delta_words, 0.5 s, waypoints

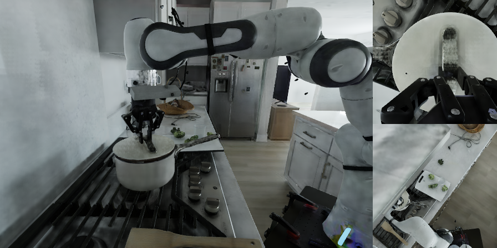R -131 225 553, 1 100 0, -83 1 -55, 24. Camera 421, 1 30 95, 100 -2 0

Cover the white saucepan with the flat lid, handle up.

R right 2 down 1 near 1 tipaway 0 open 41
